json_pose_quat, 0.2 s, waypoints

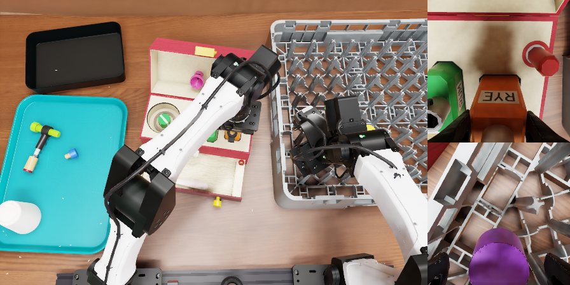R 287 -195 103, 29 17 -94, 49 -87 -1, 67. L 342 -22 141, 6 -2 -100, -17 -98 1, 37. Camera 32 36 907, 33 -1 -94, -2 -100 1
{"right": {"position": [0.287, -0.195, 0.103], "rotation": [0.047, -0.953, -0.252, -0.163], "gripper": 0.067}, "left": {"position": [0.342, -0.022, 0.141], "rotation": [0.008, 0.996, -0.086, 0.032], "gripper": 0.037}}

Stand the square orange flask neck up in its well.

{"right": {"gripper": 0.068}, "left": {"position": [0.346, -0.025, 0.138], "rotation": [0.006, 0.996, -0.079, 0.041], "gripper": 0.031}}
